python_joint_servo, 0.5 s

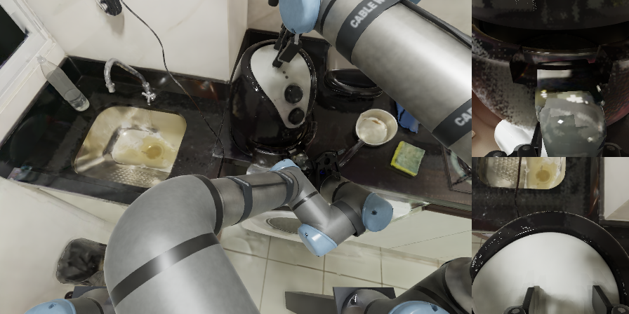R joints -63 -105 -79 -76 105 -54, 605 -109 330, 4 31 -95, 99 -13 0, 58. L joints -147 -134 -91 -40 139 -82, 429 -196 47, 68 35 -65, 46 -89 -1, 46. Camera 89 -4 773, 45 0 -89, 0 -100 0
right.servo_j([-1.093, -1.832, -1.371, -1.322, 1.830, -0.945])
right.gripper.move(0.058)
left.servo_j([-2.573, -2.335, -1.584, -0.692, 2.432, -1.436])
left.gripper.move(0.046)

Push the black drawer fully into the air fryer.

right.servo_j([-1.093, -1.834, -1.371, -1.324, 1.829, -0.945])
left.servo_j([-2.553, -2.330, -1.592, -0.663, 2.431, -1.408])
